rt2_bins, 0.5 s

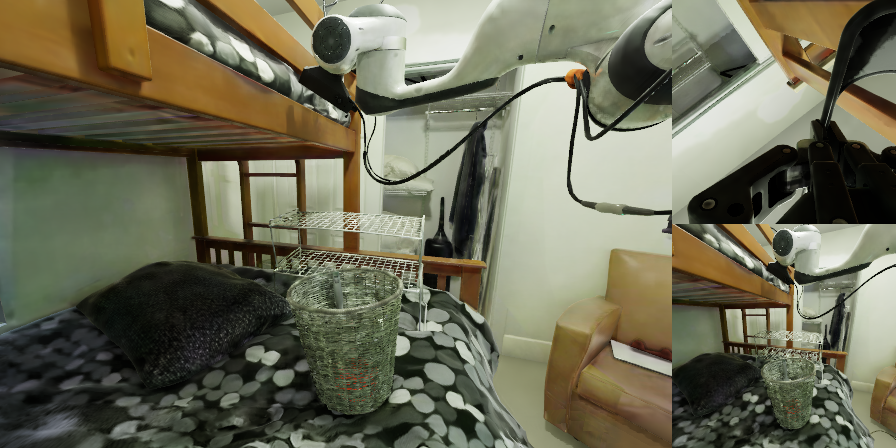R 779 171 862, 81 -52 25, 34 78 52, 7. Camera 40 575 558, 87 -45 -20, -46 -89 0

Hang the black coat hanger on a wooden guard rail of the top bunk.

0 126 126 118 128 127 127 254
